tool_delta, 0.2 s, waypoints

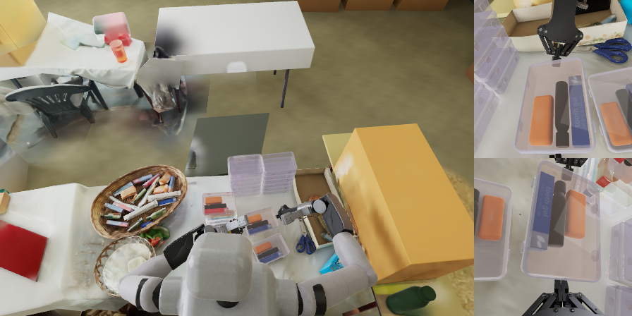R 185 1325 548, -68 73 9, -32 -41 85, 0. L 15 1323 495, 60 69 40, 35 23 -91, 0. Camera 1419, -1 83 56, 100 1 0

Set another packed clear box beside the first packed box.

R488487538502505496500 L482519530502502497500
